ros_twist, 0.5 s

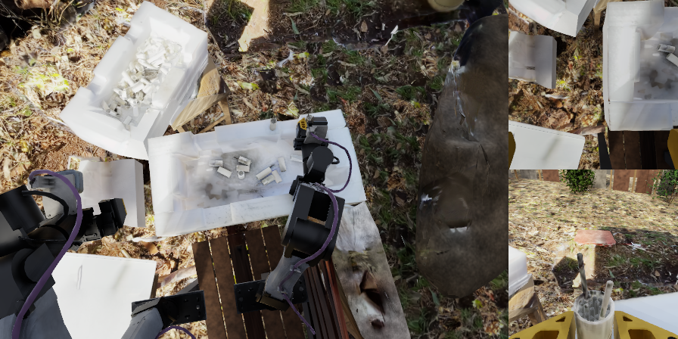R 482 -349 151, 98 -15 -17, -15 -99 -2, 19. L 275 194 385, 47 0 -88, 0 -100 0, 93. Camera 167 -130 973, 23 -3 -97, -16 -99 0

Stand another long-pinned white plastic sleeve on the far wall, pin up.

right_twist: {linear: {x: 0.000, y: 0.001, z: 0.000}, angular: {x: -0.01, y: 0.00, z: 0.02}}
right_gripper: {position: 0.000}
left_twist: {linear: {x: 0.000, y: 0.000, z: 0.000}, angular: {x: 0.00, y: 0.00, z: 0.00}}
left_gripper: {position: 0.093}
